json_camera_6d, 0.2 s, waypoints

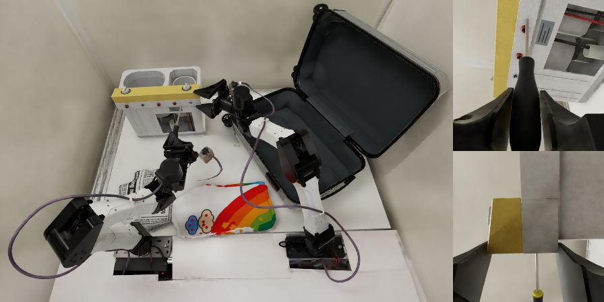R -106 -202 951, -82 -46 34, 4 56 83, 70. L -184 -47 879, 5 -85 53, 26 52 81, 27. Camera 949, -2 -53 -85
{"right": {"position": [-0.106, -0.202, 0.951], "rotation": [0.571, -0.692, 0.442, 0.036, 0.560, 0.828], "gripper": 0.070}, "left": {"position": [-0.184, -0.047, 0.879], "rotation": [0.964, -0.098, -0.247, 0.261, 0.520, 0.813], "gripper": 0.027}}

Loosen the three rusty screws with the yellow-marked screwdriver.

{"right": {"position": [-0.106, -0.202, 0.951], "rotation": [0.570, -0.692, 0.443, 0.037, 0.560, 0.828], "gripper": 0.029}, "left": {"position": [-0.194, -0.050, 0.881], "rotation": [0.976, -0.126, -0.180, 0.219, 0.521, 0.825], "gripper": 0.000}}
